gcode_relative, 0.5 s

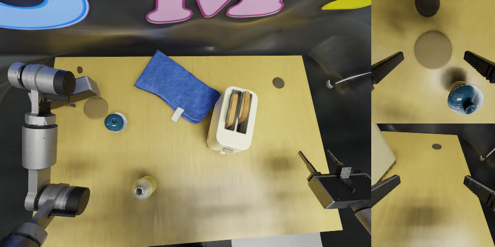R 313 -410 162, 79 -2 -61, 0 -100 3, 92. L 558 400 93, 20 8 -98, 32 -95 -1, 91. Camera 303 73 731, 23 -7 -97, -5 -100 6

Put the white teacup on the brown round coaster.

T2 G91 G1 X-33.0 Y-53.8 Z1.5 A0.3 B-0.3 C-7.4 S91.5
